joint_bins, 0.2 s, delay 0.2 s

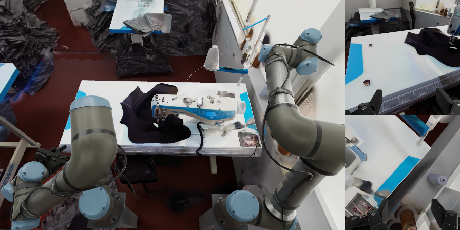R joints -103 -111 -74 -79 95 -55, 629 -553 281, 14 7 -99, 67 -74 5, 73. L joints 18 -74 -145 -98 49 146, 263 495 125, 80 -34 -49, -36 -93 5, 88. Camera -128 -1 1083, 54 -1 -84, 1 -100 2

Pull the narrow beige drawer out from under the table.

125 97 167 113 121 105 194 128 72 146 144 130 149 255
